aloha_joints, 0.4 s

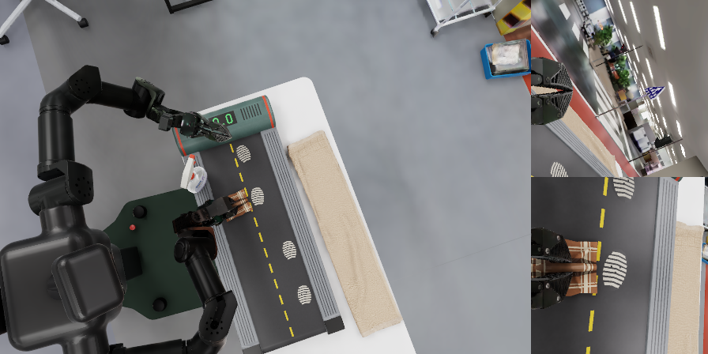R joints 97 -172 -63 -107 -127 -18 -73, 405 115 85, 56 12 -82, 19 -98 -1, 12. L joints -21 80 -71 -83 37 -61 12, 452 341 212, 84 -54 4, -48 -78 -39, 0. Camera 490 21 1477, 4 12 -99, 97 -25 1
[-0.358, 1.402, -1.235, -1.457, 0.647, -1.073, 0.212, 0.00, 1.699, -3.007, -1.099, -1.861, -2.214, -0.310, -1.274, 0.12]

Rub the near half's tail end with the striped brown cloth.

[-0.358, 1.402, -1.235, -1.457, 0.647, -1.073, 0.212, 0.00, 1.692, -2.919, -1.080, -1.935, -2.182, -0.319, -1.269, 0.00]
